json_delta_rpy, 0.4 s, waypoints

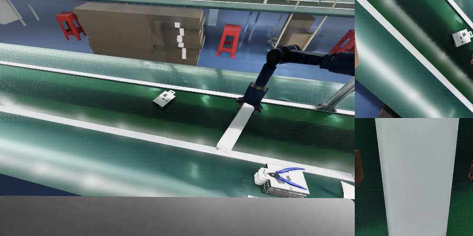R 570 -379 75, 0 0 -100, -61 -80 0, 74. L 282 481 678, 56 0 -83, 46 -83 31, 75. Base. Camera 23 -1 684, 64 0 -77, 1 -100 0

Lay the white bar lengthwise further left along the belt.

{"right": {"position": {"x": 0.4, "y": 0.8, "z": -19.7}, "rotation": {"roll": 0.0, "pitch": 0.5, "yaw": 0.2}, "grip": 1.00}, "left": {"position": {"x": 0.1, "y": 0.0, "z": 0.1}}}
